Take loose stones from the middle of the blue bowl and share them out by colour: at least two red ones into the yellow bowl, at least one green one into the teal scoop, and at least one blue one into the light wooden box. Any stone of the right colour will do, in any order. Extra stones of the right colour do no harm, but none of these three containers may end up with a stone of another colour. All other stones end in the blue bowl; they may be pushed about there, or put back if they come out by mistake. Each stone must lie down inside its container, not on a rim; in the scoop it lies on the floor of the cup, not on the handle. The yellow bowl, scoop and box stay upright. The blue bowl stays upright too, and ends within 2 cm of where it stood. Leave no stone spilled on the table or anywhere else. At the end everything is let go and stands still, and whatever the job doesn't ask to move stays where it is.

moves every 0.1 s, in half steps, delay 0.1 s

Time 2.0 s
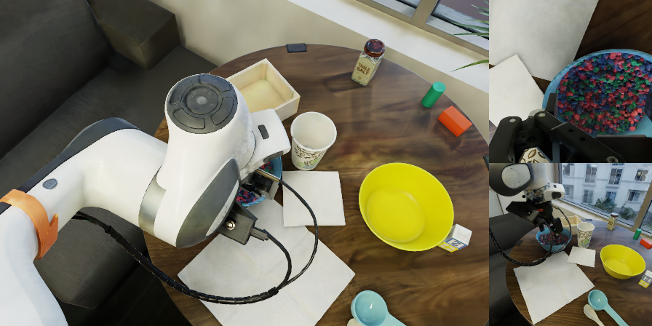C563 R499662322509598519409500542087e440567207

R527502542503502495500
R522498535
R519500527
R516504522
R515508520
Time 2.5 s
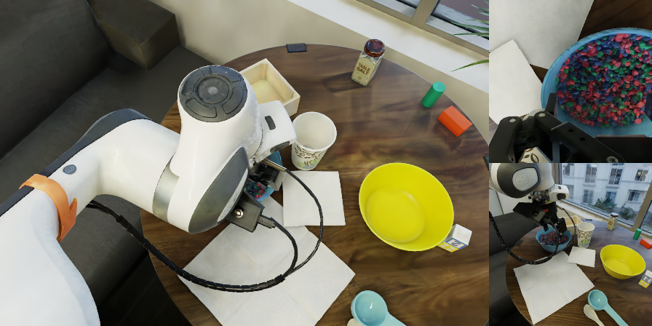C563 R502664327509598520409500542087e443568212

R515510520
R514508520
R513502518
R513496516
R511492514
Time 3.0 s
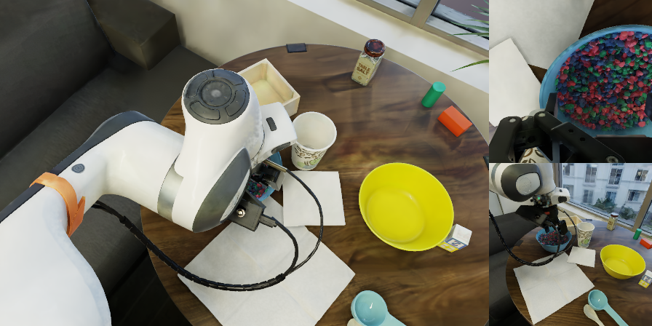C563 R502666328509598519409500542087e444568213

R510492512
R508494511
R505498507
R505500503
hold
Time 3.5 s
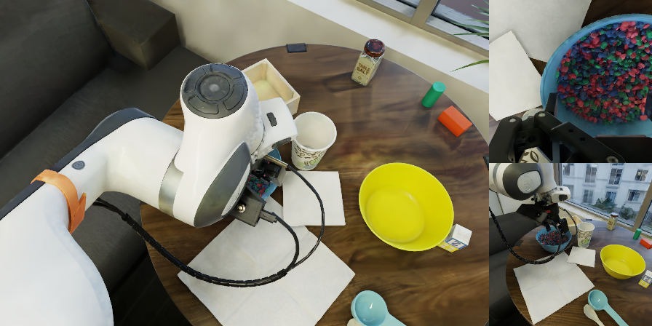C563 R503665330511597520410501543087e444569214

hold
hold
hold
hold
hold
R488502502511500494460
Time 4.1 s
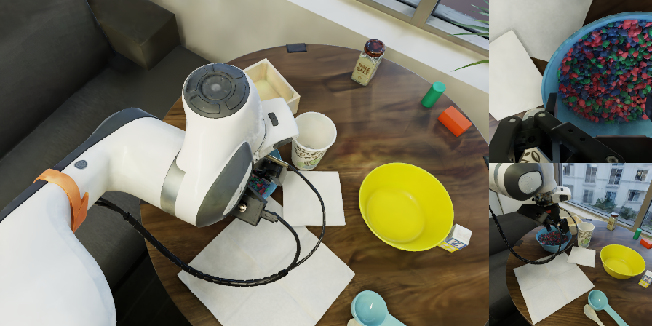C563 R504665330511597520410501543087e444569214

R481504507524500488460
R474516502532500485460
R469524487532500486460
R469524475530500487460
R475516470521500490460
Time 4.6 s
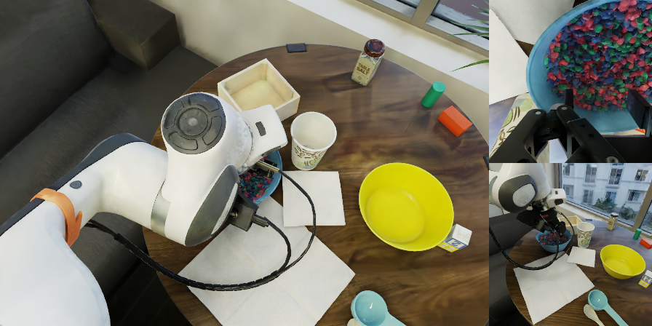C563 R503667335518592535410501543053e443568213

R479512469515500493466
R483510472512500496474
R486510478512500496484
R486514478512500496493
R486510478510500496500
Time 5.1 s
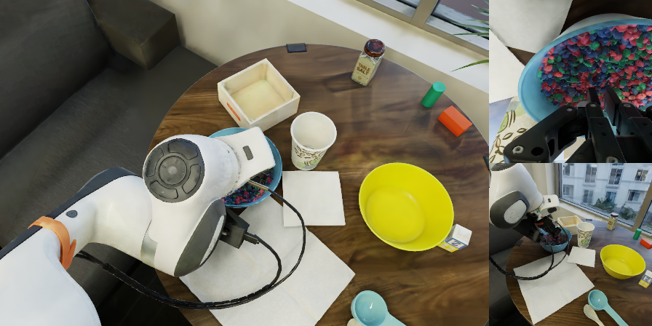C563 R501670334522587544410501543014e442568211

R488506480506502499500
R488502480
R491498481
R491498481
R491498481
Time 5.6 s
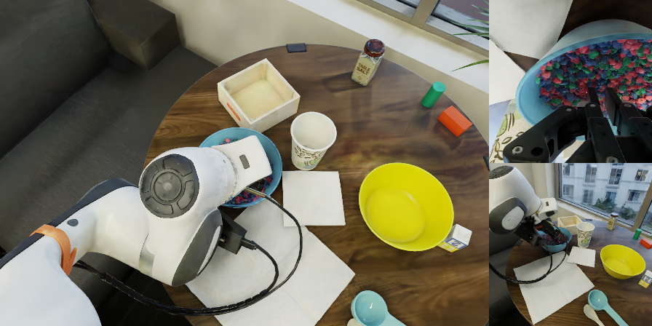C563 R500672334523585547410500543014e442568211

R491498483
R494496487
R497496492
hold
hold
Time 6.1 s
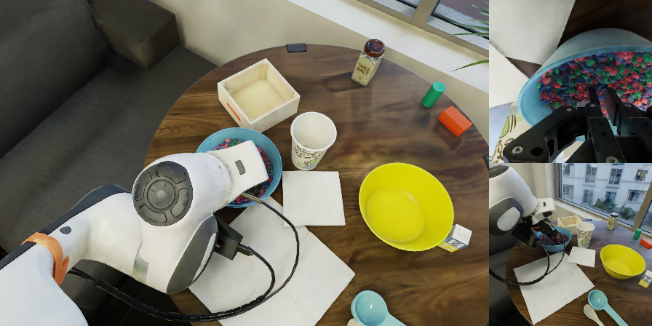C563 R499671331523585547410500543014e441567209

R502502502
R503504504
R501504504
R501504504
R501504504
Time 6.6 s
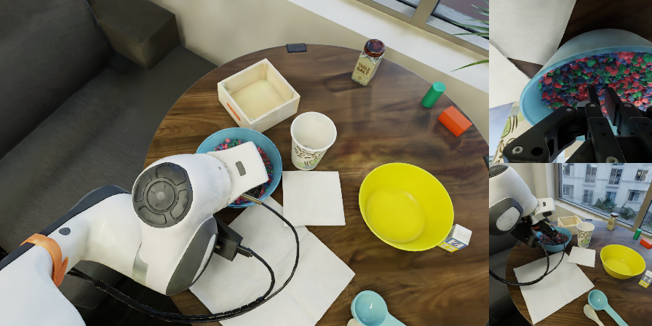C563 R499671331523585547410500544014e441567209

R501504504
R503504504
R503504504
R503502504
hold
R503498504
R503498504
R503498504
R503502504
R500506502
R500512502498498500500
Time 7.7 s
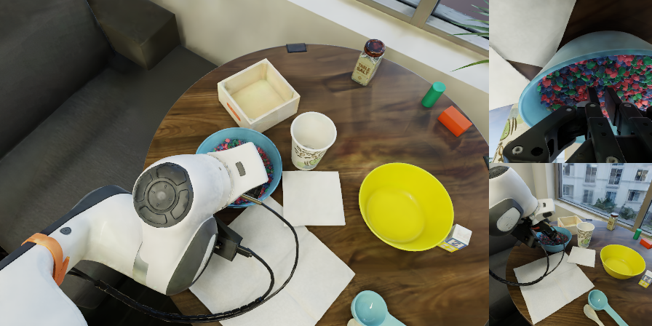C563 R499672331523585547410500544014e441567209

R500514500
R500516500
R500514500496498501500
R500514500
R500512500
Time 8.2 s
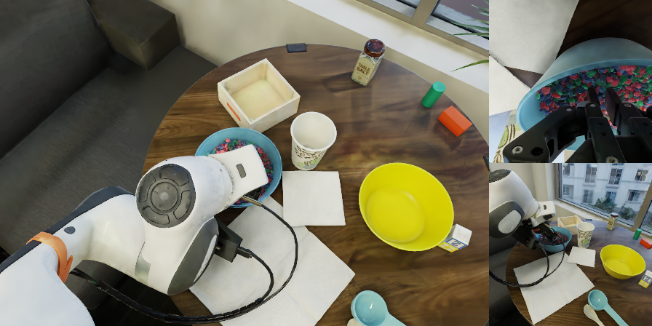C563 R499675331522586546410500544014e441567210

R500510500
R500508500
R500508500
R498508500
R498508500
R500508500
R498508500
R498508500
R500508500
R500508500
R500508500
R500508500
R500508498
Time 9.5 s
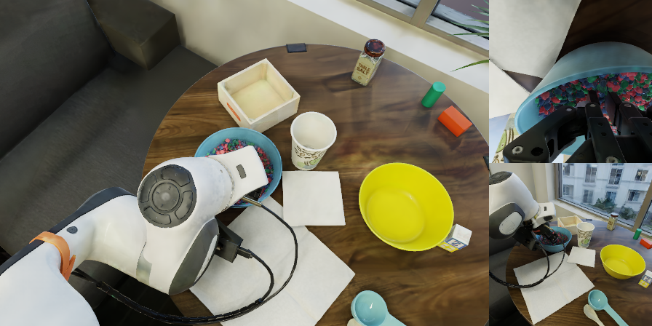C563 R499676331522586546410500543014e442568211

R500508498
R500506498
R500506498
R500506498
R500506498498500502485
R500506498498500502485
R498508498498500502488
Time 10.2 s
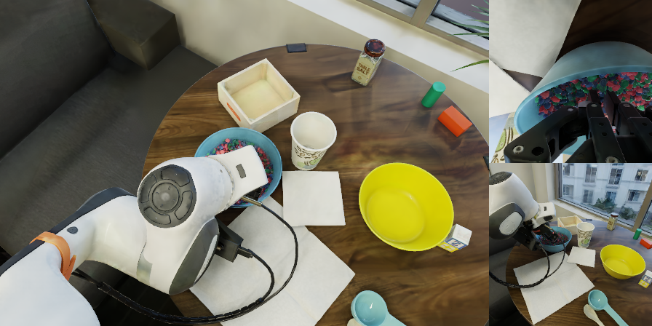C563 R499676331522586546410500543009e442568211

R497506496496502503495
R497506496498502502495
R497506496498502502495
R497506496
R497504496
R497504496
R497504496
R498496498
R500488500500502500495
R500476502502502500495
R503462504504502497495
R503452506506502497495
R503440506507502495495
R503442506507502495495
R502446502506502497495
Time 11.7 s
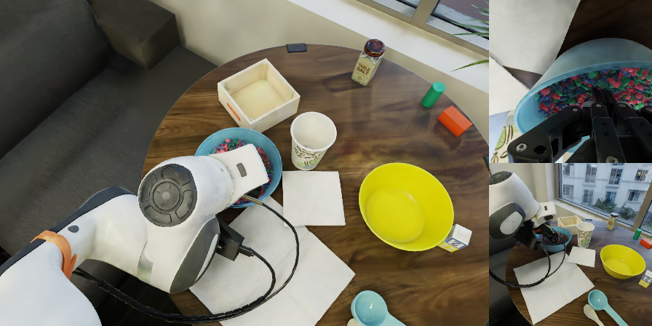C563 R499675332522586547409500542005e442568211

R502452500506502497495
R502456498
R502458498
R502458498
R502462498
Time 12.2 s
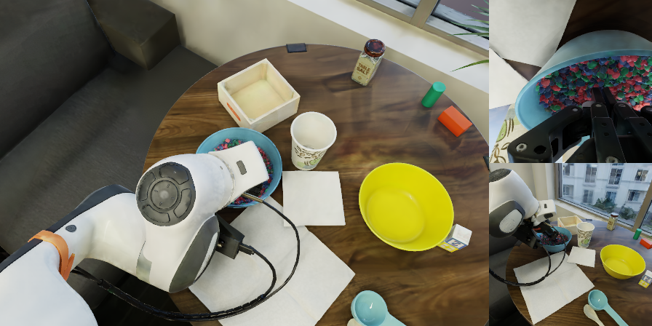C563 R500673332523585548409501542005e442567210

R499474496
R499488494
R499500494
R499508496
R499510496
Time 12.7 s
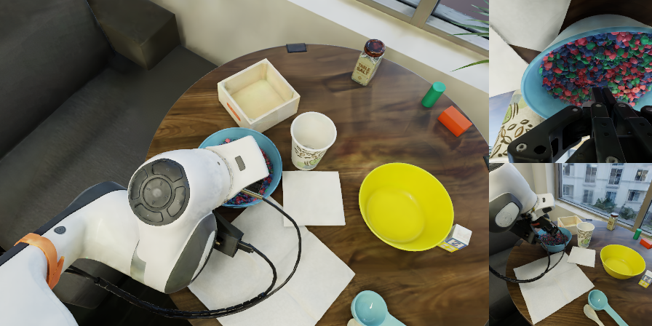C563 R500667332524584549410501543005e440567207

R500510498
R500508498
R500506500
hold
hold
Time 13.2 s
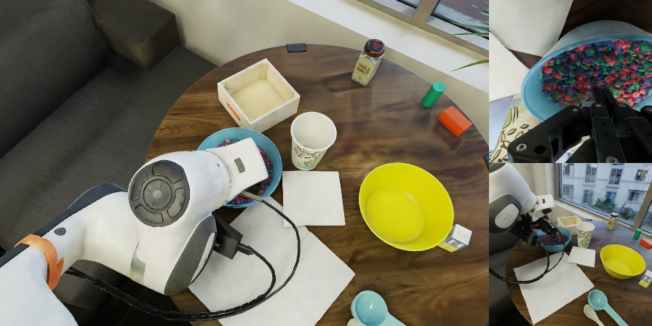C563 R499669331524584548410500543005e440567208

R503500504
R503500504
R506492523
R511482543498500500495
R516472568496502503495
R519464590492504503495
R520466594491504506495
R523470604491504506495
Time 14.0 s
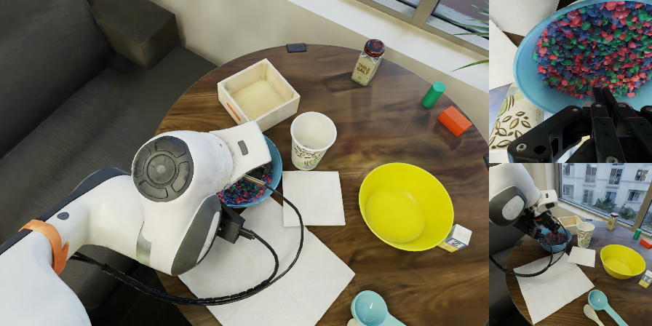C563 R501665338524585547410500544005e442568211

R524474607489506506495
R524478607489506506495
R525484613489506506495
R525488615489506508495
R527492613489506506495
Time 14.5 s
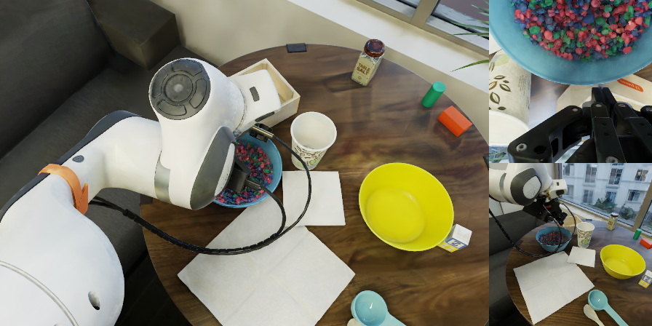C563 R504660353522588541412500548005e447572222

R527504615487506506495
R528514617487506506495
R527522613489506506495
R526542605491506506495
R524554593491506506495
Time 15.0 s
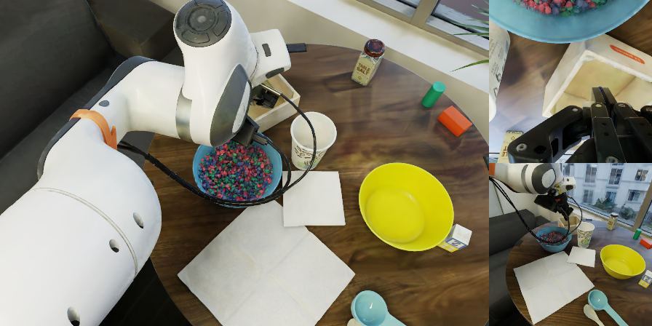C563 R507662371520592534414500551005e453583238

R521558580490506504495
R518542560494504503495
R514536546
R512530533
R508528523496502501495
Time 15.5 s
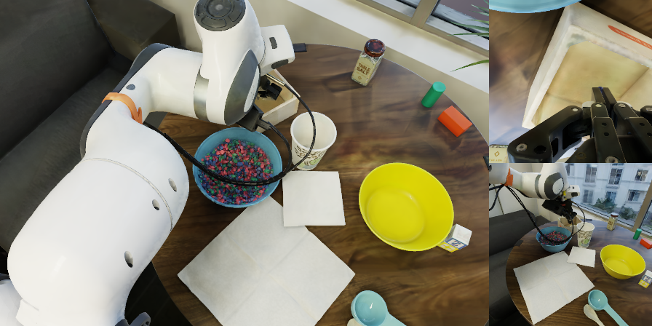C563 R509672380518593531415499553005e457594249

R507524517
R505520515
R504512513
R504510512
R504510510
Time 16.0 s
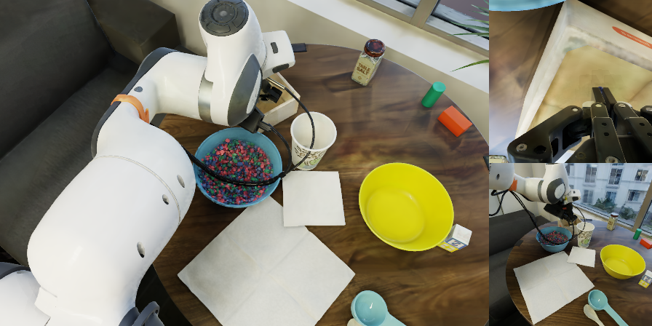C563 R510677382518594530415499553005e458597251

R504512510
R504514510
R504510510
R504506512
R504500512
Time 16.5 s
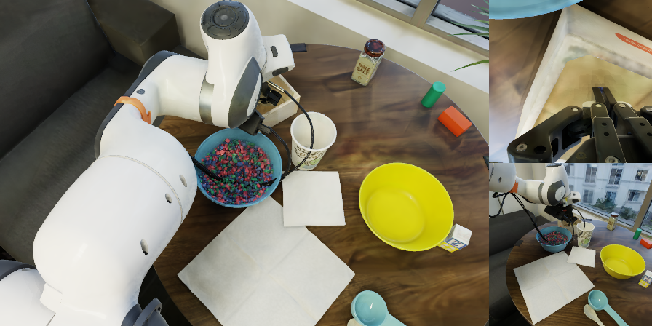C563 R510680381517594528415500553005e458598252

R504496513
R504496513
R504496513
R504498512
R503500508
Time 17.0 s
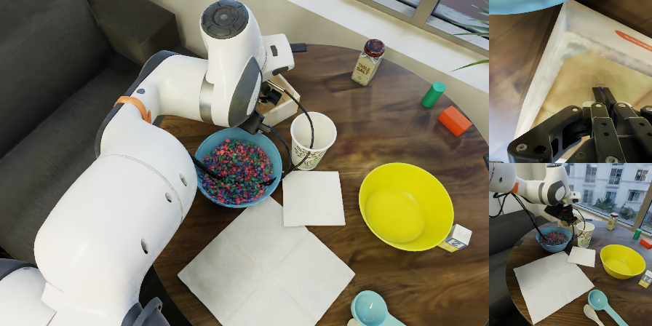C563 R510679382518594529415500553005e458599252

R503500504
hold
hold
hold
hold
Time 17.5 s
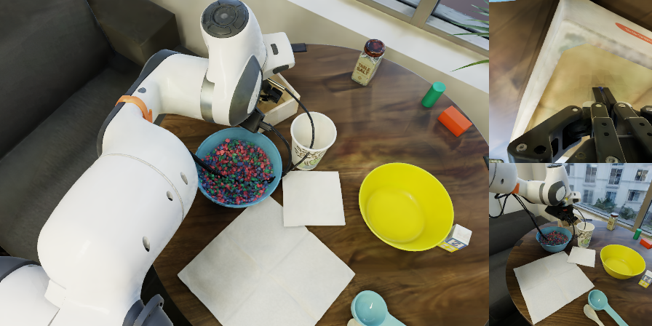C563 R511679383518594529416500553005e458600253

R497500496
R497500496
R497500496
R497500496
R497500496
R497500496498500500514
R497500496498500500510
R499500496498500500509
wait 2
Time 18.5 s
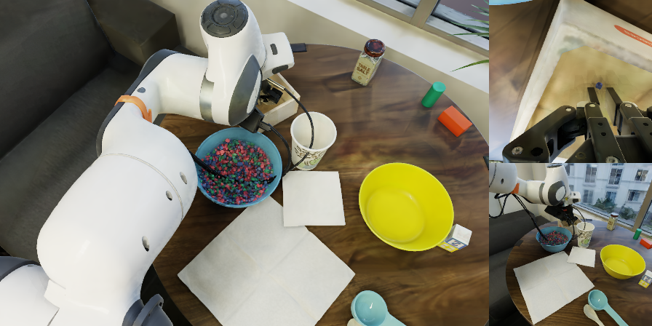C563 R510680383518594529415500553015e458600253

hold
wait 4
R499474496504494499500
R497448492506488499500
R489416469512472496500
R481396444517458495500
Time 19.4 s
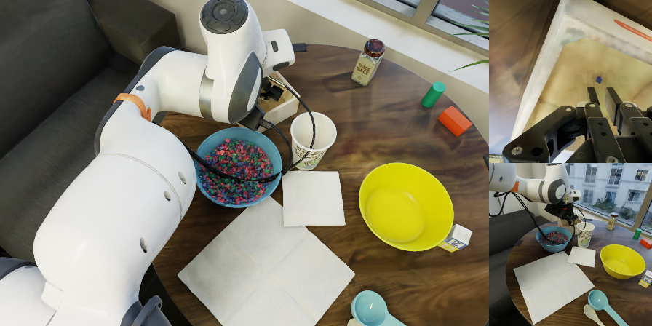C563 R511676383519594530415501552015e458598251

R468408418520452497500
R460428397520452497500
R458456397518458497500
R453478392517460495500
R453492388517458495500
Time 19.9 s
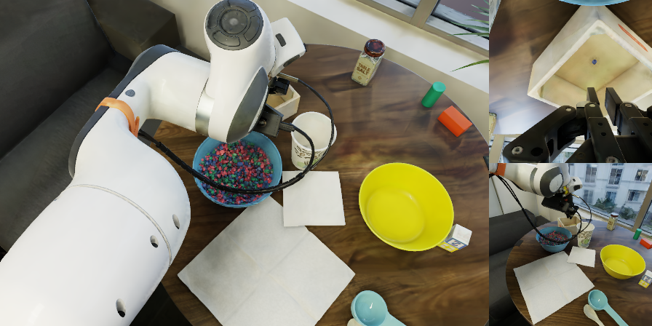C563 R509660374512590543404498530015e457584237

R458498395517462495500
R462508393517464493500
R465516390519466491500
R468522392518466489500
R479520412514476489500
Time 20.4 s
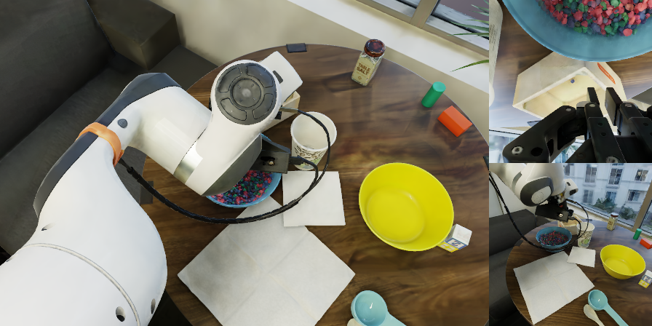C563 R502660359500585553400496506015e453574223

R487526425510484488500
R492530440508488488500
R491532449508490488500
R496532454509492490500
R499528460509494490500
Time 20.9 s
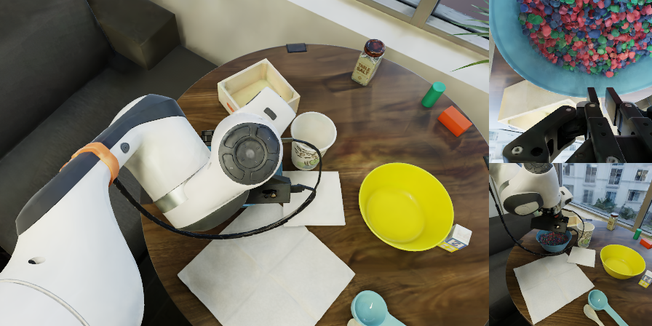C563 R497666349494582557400497494015e449571217

R505518467507496491500
R508514472505498491500
R508514476505500491500
R509516480505502491500
R509520480503502491500
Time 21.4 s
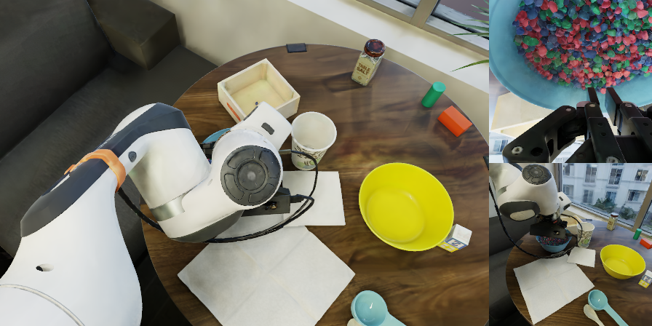C563 R497669346493581558400498491015e449570217

R509522480503502491500
R511518484503502491500
R512512486505504493500
R512508488505504493500
R512506490505502493500
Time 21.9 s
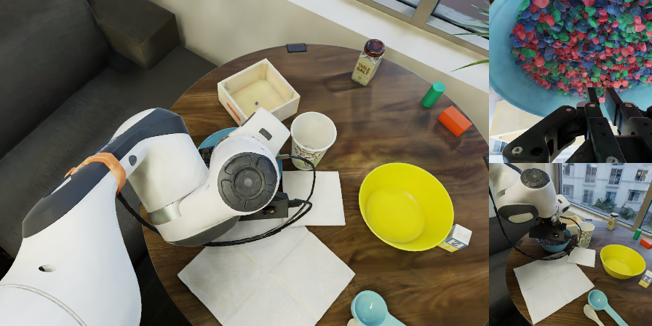C563 R496671345493582558400498491015e449570217

R512506490503502493500
R512506488503502493500
R510506488503502493500
R507504491
R503500493
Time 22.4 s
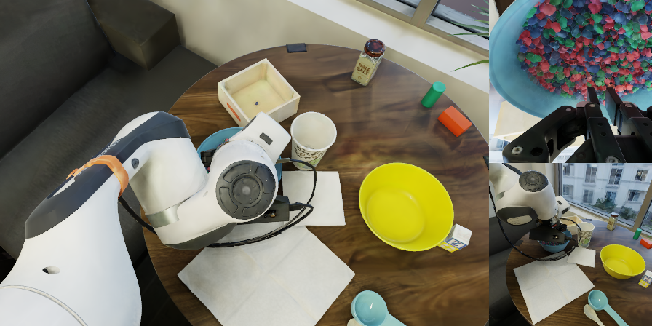C563 R498672344496581559400501492015e449570217

hold
R500496498
R498496500
hold
hold
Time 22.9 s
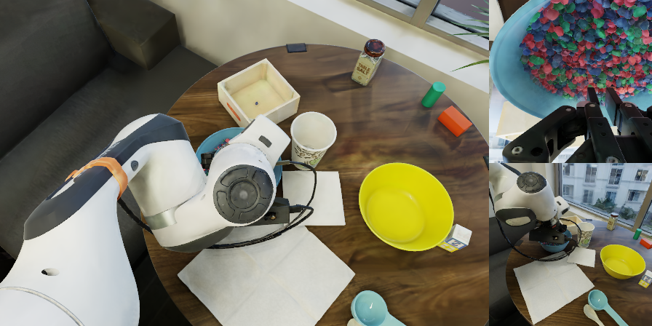C563 R498672344497581559400502492015e449570216

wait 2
R500504500
R500510500498500502500
R498514498
R498516500496500503500
R500518500
R500518502
R501520504
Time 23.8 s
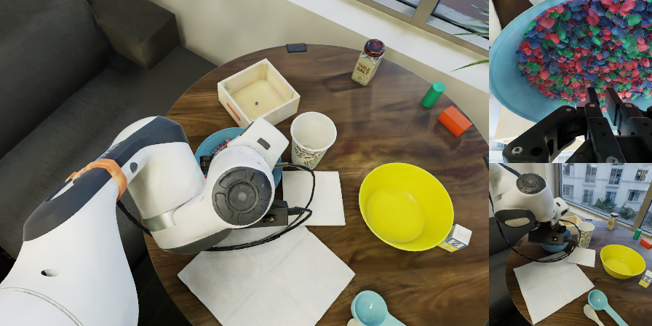C563 R497673343496581558400501492015e448570216

R501520504496500503500
R503520506
R503518506
R503518508
R503518506
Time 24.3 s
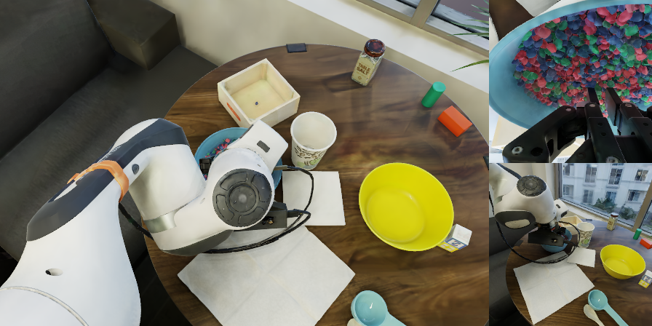C563 R497675342496582558400501492015e449570217

R503516508
R503514508
R505512507
R505510507
R505510507
R505510507
R505510507
R505508507
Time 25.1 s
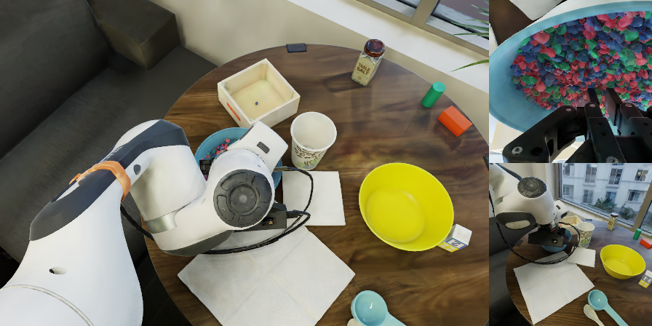C563 R497676342495582557400500492015e449571217

R503508508
R503508508
R503508508
R503508508
R503508508
R503508506
R503508506
R503508506
R503508506
R503508506
R503506506
R503506506498502502485
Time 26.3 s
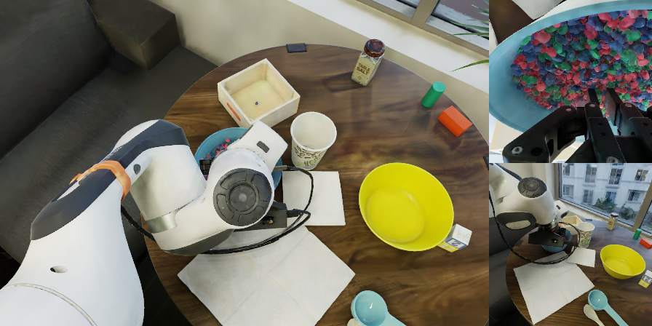C563 R497676342496582557400501491015e449571217

R503506506498502502485
R503508506498502502487
R503506504498502502491
R503506504500500502491
R503506504500500502491
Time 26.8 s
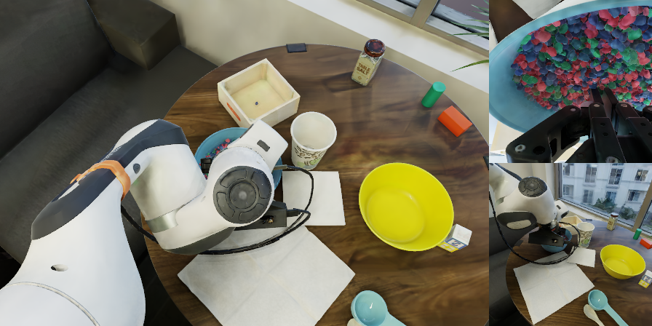C563 R497676343496582557400501492008e450571217

R503506504
R503506504
R503506504
R503506504
R503496504
R503488506502500500491
R505476507504500499491
R506462509506500499491
R506452509508500497491
R504446510510500496491
R501452504508500497491
R498458500506500497491
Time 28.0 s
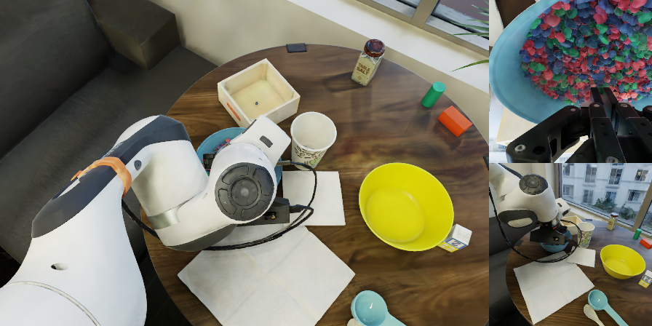C563 R499673345497581559400502493008e450571217

R493464497
R493468495
R493470495
R493470495
R493472493
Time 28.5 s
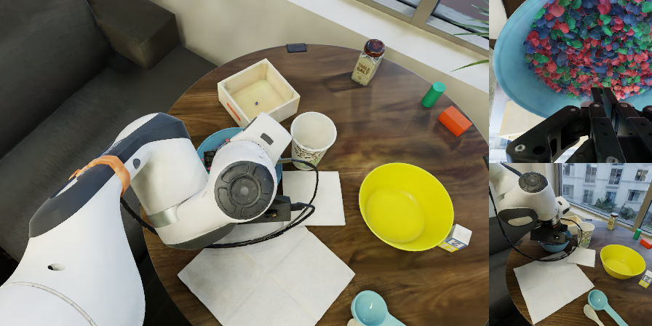C563 R499671345498581559400502493008e449571217

R491482493
R490494491
R490504489
R492510491
R495508493
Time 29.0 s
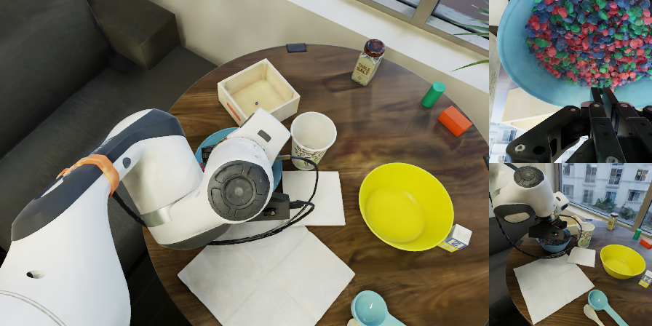C563 R498668345499580561400504493008e447570215

R497504496
hold
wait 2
R504498499
hold
hold
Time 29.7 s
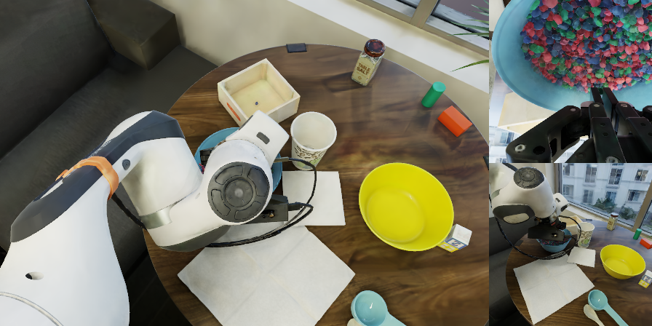C563 R498669344498580560400503492008e447570215

hold
hold
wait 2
R514492486
R529482467498502500491
R546474446496506501491
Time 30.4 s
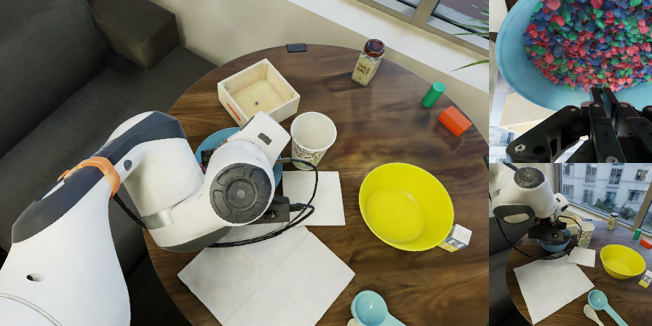C563 R499668343498580560400503492008e447569215

R555468430494508501491
R557468419492510501491
R556470413490510502491
R556474413488512500491
R556476411488512500491
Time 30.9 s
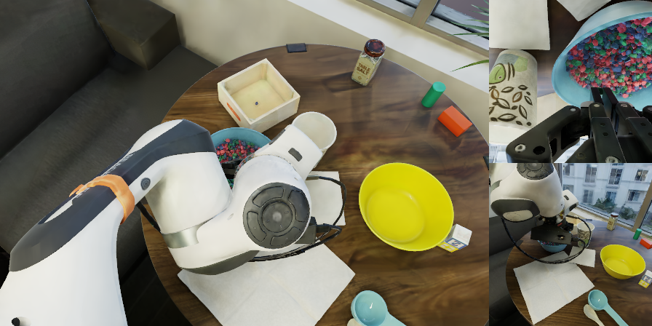C563 R510662331499582558400501497008e443567209

R540486435490512500491
R540488435490512502491
R543488432488514502491
R552486422486516502491
R542490436488514502491
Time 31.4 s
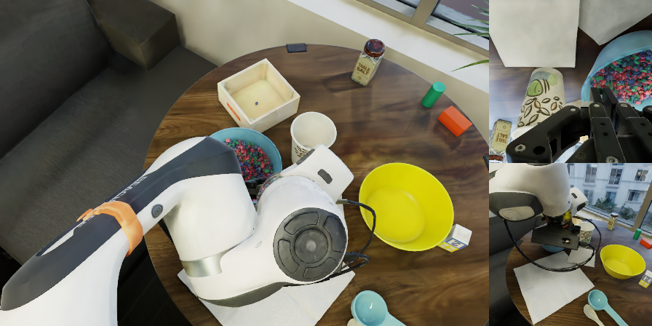C563 R518658320501584555400500502008e440566205

R544490436488514502491
R546492434488516502491
R554490424486518502491
R544492438488514502491
R546494435488514502491
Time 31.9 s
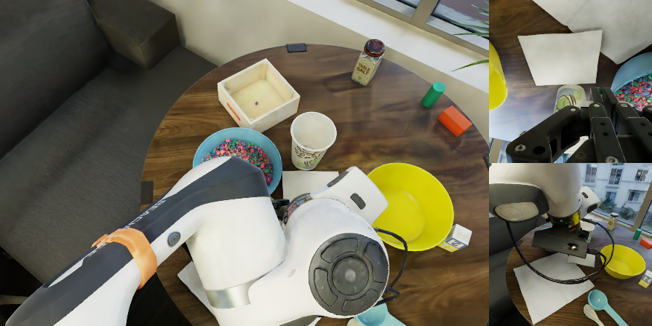C563 R527656308504587550400500508008e438566202

R550494435488516502491
R559496427488518502491
R550496445490514502491
R551500443490514502491
R555502440488514502491
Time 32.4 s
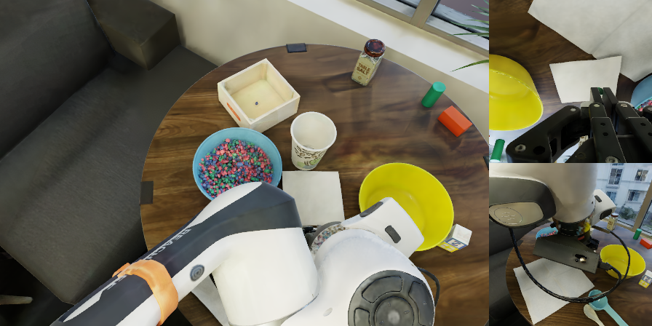C563 R535655296506589545401499515008e438565200

R564504433488516502491
R552502449490514502492
R556512448490514502491
R558522448490514502491
R565532440488516504492
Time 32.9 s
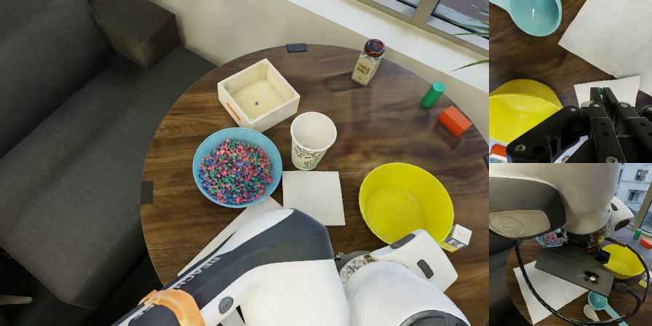C563 R543656285509591540402500521008e439565199

R555530454490512504492
R554544458490512504491
R553556463490512504492
R555566462490512502492
R550556473492510499492
